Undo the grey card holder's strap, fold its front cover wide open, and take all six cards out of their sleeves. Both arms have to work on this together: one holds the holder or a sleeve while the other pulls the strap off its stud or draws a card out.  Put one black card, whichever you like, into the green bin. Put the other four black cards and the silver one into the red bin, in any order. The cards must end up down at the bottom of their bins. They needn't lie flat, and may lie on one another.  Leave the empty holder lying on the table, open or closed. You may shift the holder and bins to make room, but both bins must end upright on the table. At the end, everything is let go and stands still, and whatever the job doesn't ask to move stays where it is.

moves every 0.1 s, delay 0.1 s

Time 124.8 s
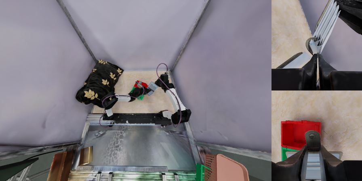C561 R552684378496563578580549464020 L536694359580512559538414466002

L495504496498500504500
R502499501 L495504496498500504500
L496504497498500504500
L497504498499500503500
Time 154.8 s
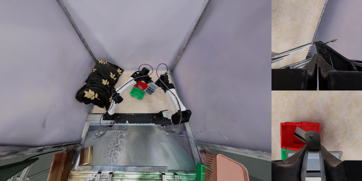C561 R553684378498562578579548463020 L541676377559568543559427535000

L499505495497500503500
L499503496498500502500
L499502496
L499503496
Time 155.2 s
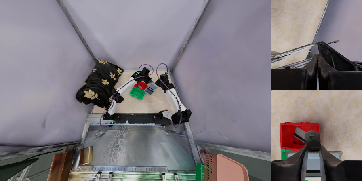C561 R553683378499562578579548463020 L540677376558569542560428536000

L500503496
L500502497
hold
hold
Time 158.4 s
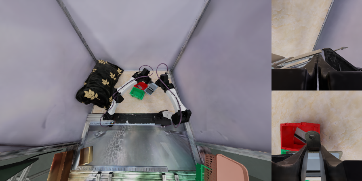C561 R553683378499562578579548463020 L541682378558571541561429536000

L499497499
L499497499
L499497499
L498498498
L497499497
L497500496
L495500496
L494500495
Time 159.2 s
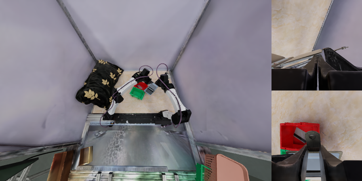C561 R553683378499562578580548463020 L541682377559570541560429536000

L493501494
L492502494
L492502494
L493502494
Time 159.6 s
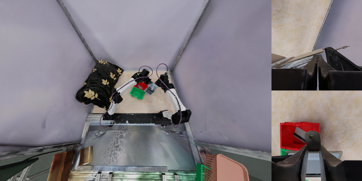C561 R553684378498562578580548463020 L540683376559570540560429536000

L493501495
L493501495
L492502494
L492502494500498503500
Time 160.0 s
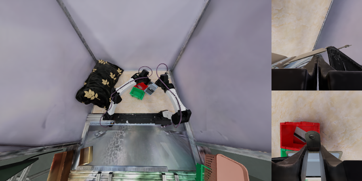C561 R553684378498563578580548464020 L540683376560569541559428535000

L492502495499498503500
R501499501 L492502496499498503500
R501499501 L491502497499498503500
R501499501 L492502496499498504500
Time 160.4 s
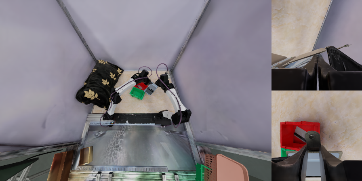C561 R553684378498563578580548464020 L539683376560568541559427535000

R502499501 L492502496499498504500
R502499501 L492502496499498504500
R502499501 L492502497498498503500
L493503497498499503500
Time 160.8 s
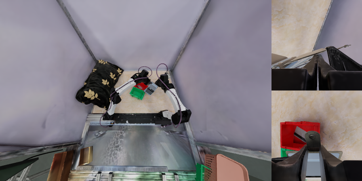C561 R553684378498563578580548464020 L538683376559569543559428535000

L496504497498500502500
L498506497
L500505498
R498500500 L502503501
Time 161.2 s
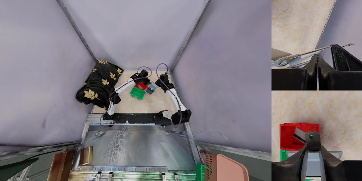C561 R553683378500562578580547463020 L536683375557571541561430537000

R497500500 L503501502
R497500500 L503501502
R497500500 L503500502
R497500500 L503500502
R497500500 L503500502
R498500500 L504500502
R498500500 L504500502
L504500502
L503500502
R498500499 L503500502
R498501499 L503501501
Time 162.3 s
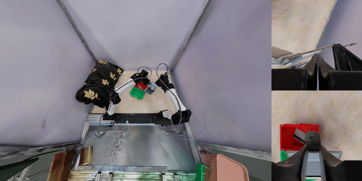C561 R553683379499562579580548463020 L537683375557571541561430537000

R499501499 L502501501
R500502499 L502502501
R502502498 L501502502
R502502498 L501502501
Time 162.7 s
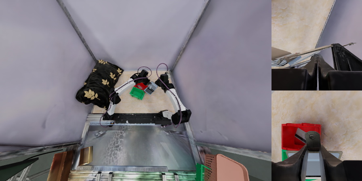C561 R553683379498561579580549464020 L537683375558570541560429536000

R501502498 L500502501
R501502498 L500502501
R501502498 L500502501
R502502498 L501499501
R502502498 L503496500
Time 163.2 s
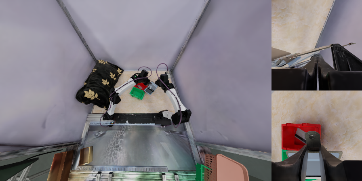C561 R553683379498561579580548464020 L537683375558570541560429536000

R501501499 L504494503
L503492504
L500492504
L497495502
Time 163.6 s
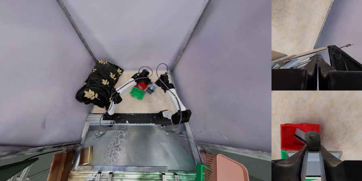C561 R553683379499562579579548463020 L540683376559570541560428535000

L495496502
L495495501
L495495500
L495495500
L495495500
L495495500
L495495500
L496495500
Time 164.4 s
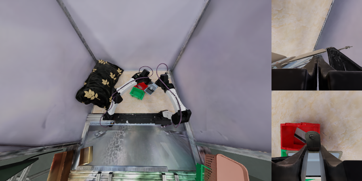C561 R553683378498562578579548463020 L540684376558570541561429535000

L496495500
L497496501
L498497501
L499497501
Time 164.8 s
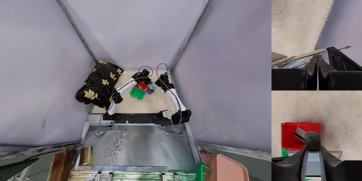C561 R553683378498562578579549464020 L540683376557571541561430536000

L499497500
L500497500
L501498500
L501498500
L501498500
L500498500
L500498500
L501498500
L501498500
L500498500
L500499499
L499501499
L498502499
L497503498
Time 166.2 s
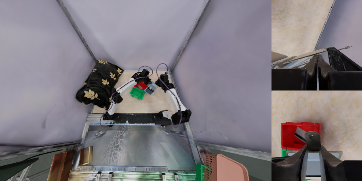C561 R553683378499562578579548463020 L540683377558571541561429536000

L495503497
L494503496
L493503495
L492504495
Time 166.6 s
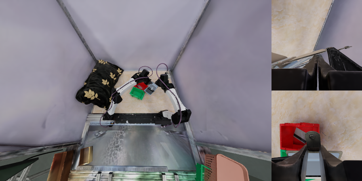C561 R553683378499562578580548463020 L540683377559569542560428535000

L492504495
L492504495
L493504495498500502500
L493504495498500502500
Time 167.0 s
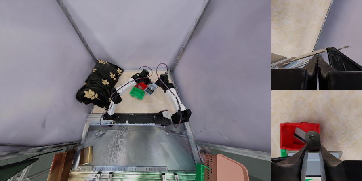C561 R553683378498563578580548463020 L540683377559569542560428535000

L493504495498500502500
L494504496498500502500
R502499500 L496505497498500502500
R503499500 L497504497
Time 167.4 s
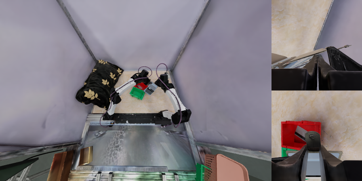C561 R552683378497563578580549464020 L538683376559569542560428535000

R503499500 L498505497
R503499500 L498505497
R503499501 L498504498
R503498501 L498503498
R503498501 L498503498
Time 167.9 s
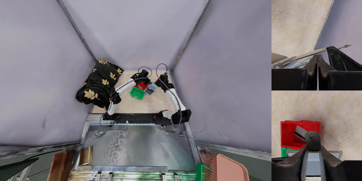C561 R552684378497563578580548464020 L538683376559569542560428536000

R503497501 L499503498
R503497501 L499502499
R502497501 L499502499
R502498501
R502498501
R502498501 L499500499
R502498501 L499500498
R502498502 L499500498
R502498502 L499500497
R502499502 L499501497
R501498502 L499502497
L499502497
L500502499
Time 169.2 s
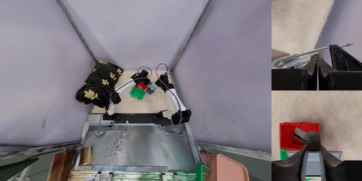C561 R555683379502561579580547462020 L536685374556573539562431538000

R491502497499496503490 L505495504503500498500
R488504495497494503490 L507491506505500497500
R488504495497494503490 L507491506505500496500
R490504495497495503490 L507491506505500496500
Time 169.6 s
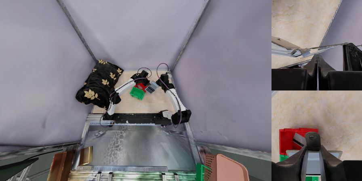C561 R555682380503560580579547461020 L536686373555574538563433539000

R492504495497496503490 L506491507505499496500
R494504496498497502490 L505492506504499497500
R497504496 L504493504503500497500
R499504497 L504493503502500498500
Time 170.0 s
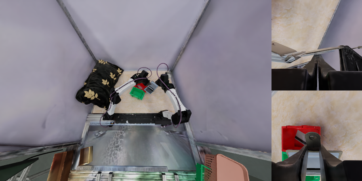C561 R554682379500560580579549463020 L536686375556572540562431537000

R499504497 L503494502
R500505497 L502495500
R500505497 L502495501
R500504497 L501496501
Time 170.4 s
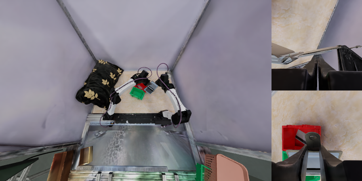C561 R553682379499560580579549464020 L537685375556572541562430537000

R500504498 L501496501
R501504498 L501497500
R500505499
R501504500
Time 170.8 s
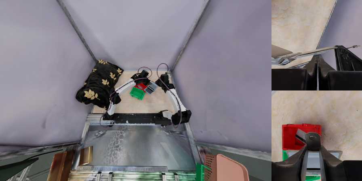C561 R553682378498561579579549464020 L537684375557571542561429536000

R501503501
R502502501 L500502498
R502501501 L500502498
R501501501 L500502498
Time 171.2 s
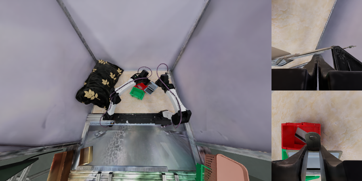C561 R553683378498562579579549464020 L537684375557571542561429536000

R501500502 L500502498
R501500502 L500502498
R501500502 L500502498
R501500502 L501502498
R502500502 L500502498
R502500502 L500502499
R501500502 L500502499
L500502499
L500502499
L500502499
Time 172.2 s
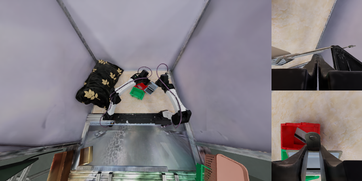C561 R553683378499562579579549463020 L537684375557571542561429536000

L500502500
L500502500
hold
L500502500
L500503500
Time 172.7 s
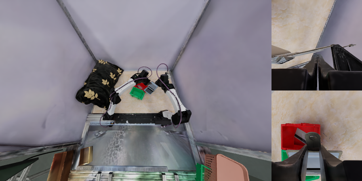C561 R553683379499561579579549463020 L537683375557571542561429536000

L500503500
L500502500
L502500500
L503498499
L505496501
L505495502
L505495504
L505497504
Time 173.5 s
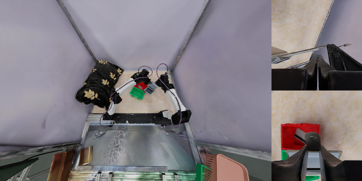C561 R553683379499561579579549463020 L539681376558570543560429535000

L503500502
L500503500
L498505499
L498504499
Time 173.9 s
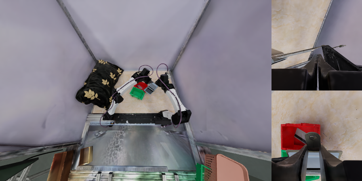C561 R553683379499561579579549463020 L540680377557570542561429536000

L499502500
hold
hold
hold
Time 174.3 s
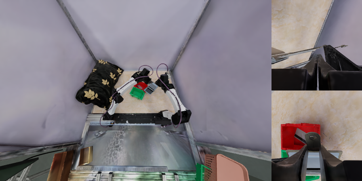C561 R553683379499561579579549463020 L540681377557571542561430536000

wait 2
L500502501
L499503502
L498505502
L498506501
L498506500
L498500499
L496497500502500498500
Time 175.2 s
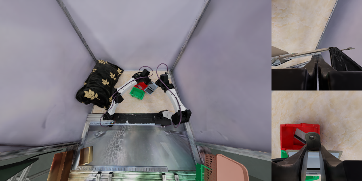C561 R553684379500562579579548463020 L540685376556573539562432538000

R499498499 L494495499503500498500
R499497499 L493494499503499498500
R499497499 L493493500503499498500
R499497499 L493492500504499498500
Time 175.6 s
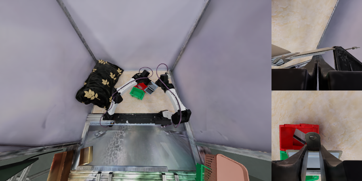C561 R554684379500562579579548462020 L540687375557573538562432538000

R500497499 L492492501504499499500
R500497499 L493491501504499499500
R500497499 L494490502504499499500
R500497499 L494490502504499499500
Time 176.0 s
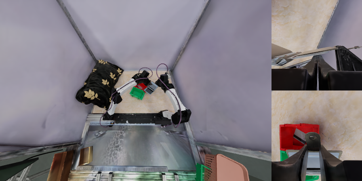C561 R553684379500562579579548463020 L539687374557573538562431538000

R500497499 L494490502504499499500
R500498499 L494490502504499499500
R500498499 L495491503503499499500
L496492504503499499500
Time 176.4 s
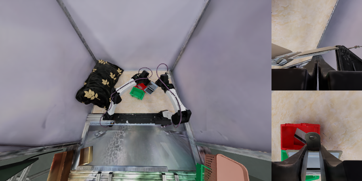C561 R553683378498561579579549464020 L538686374558572539562431537000

R501502501 L498495504
R501503501 L498496504
R501503501 L499497504
R501503501 L499498503
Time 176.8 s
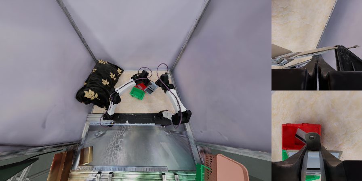C561 R553683378498561579579549464020 L538685374558571540561430536000

R501503501 L499498503
R500503501 L499498502
R500503501 L499499502
R500503500
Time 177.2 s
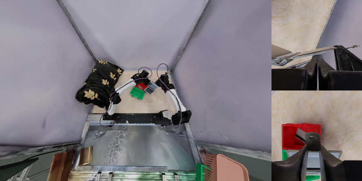C561 R553683378498561579579549464020 L538685375558571541561429536000

R500502500
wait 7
L502496499
L505492499
L508488503
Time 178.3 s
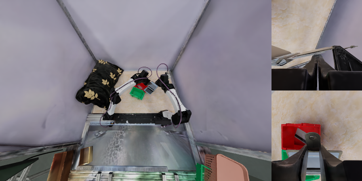C561 R553683378498561579579549464020 L538684375558570542561429536000

L512487506
L513500507497500503500
L510518505495500506500
L505527501493501508500
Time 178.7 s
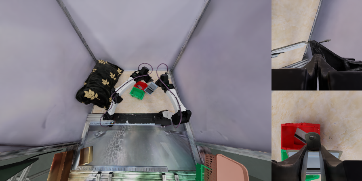C561 R553683378499561579579549463020 L541672379562564546556424532000

L500529498493501508500
L499525497494501506500
L498523495495501504500
L499523494496501504500
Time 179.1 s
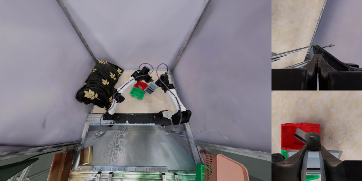C561 R553683378499561579579549463020 L541677379558569544559428535000

L500515494497502502500
L502497497
R499497501 L503494497
R499497501 L503494497
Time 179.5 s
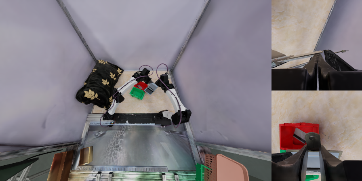C561 R553684378499562578579548463020 L540683379556572541562431537000

R499497501 L503494497
R499497501 L502495497
R499497501 L502495497
R499498501 L502496497
R500497501 L502498497
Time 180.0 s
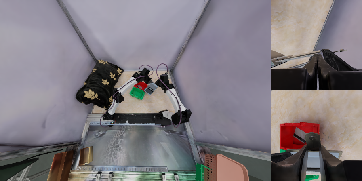C561 R553684378499562578579548463020 L540681379557571542561430536000

R500498501 L502500498
R500498501 L502500498
L502501498
L502500498
